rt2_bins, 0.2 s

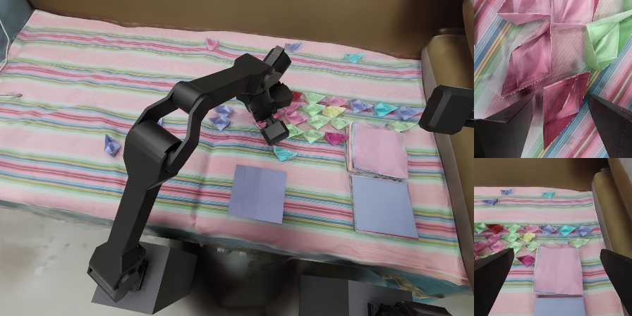R 349 -277 289, 77 2 -64, 1 -100 -2, 86. L 445 25 15, 15 -23 -96, -82 -57 1, 52. Camera 52 45 600, 42 7 -91, 17 -99 0

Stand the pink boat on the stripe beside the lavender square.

0 128 128 128 128 128 128 0 128 128 130 130 127 128 135
